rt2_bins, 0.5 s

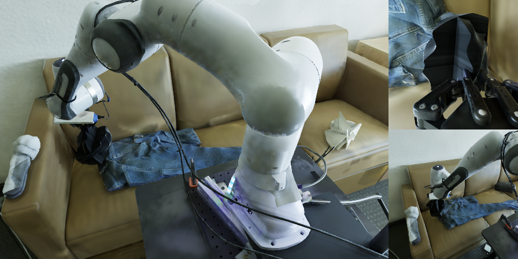R 597 469 231, 17 7 -98, 20 97 11, 20. Camera -319 281 918, 72 -24 -65, -32 -95 0

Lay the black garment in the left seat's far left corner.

0 128 132 118 128 128 128 255
